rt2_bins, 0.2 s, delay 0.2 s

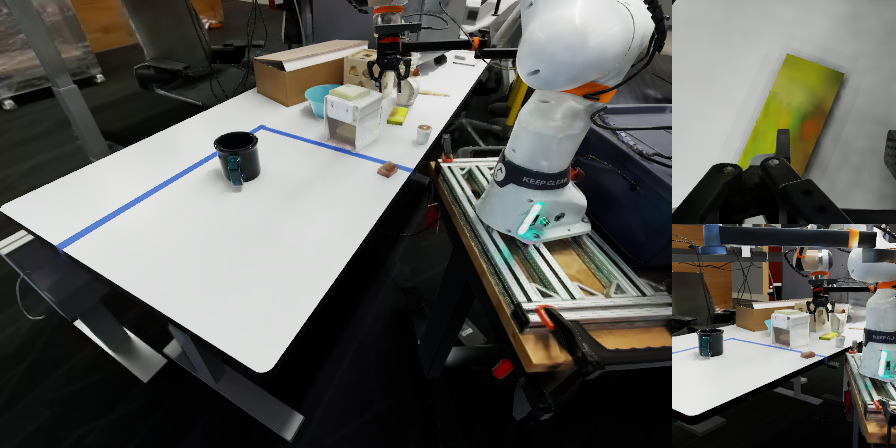R 551 171 82, -46 -6 -88, -3 100 -6, 59. Camera -529 407 466, 75 -5 -66, -5 -100 1

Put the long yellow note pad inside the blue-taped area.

0 124 123 118 128 127 129 1
